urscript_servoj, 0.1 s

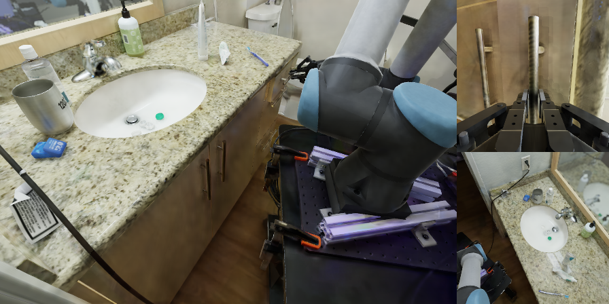R joints -294 -43 118 -163 -25 178, 118 -610 -80, 83 -35 -43, 39 -17 90, 12. Camera 297 349 372, 7 -69 -72, -99 -13 4
servoj([-5.1326, -0.7443, 2.0567, -2.8453, -0.4420, 3.1024])
rq_move(220)

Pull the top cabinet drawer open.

servoj([-5.1800, -0.7786, 2.0822, -2.7364, -0.4439, 2.9942])
rq_move(238)
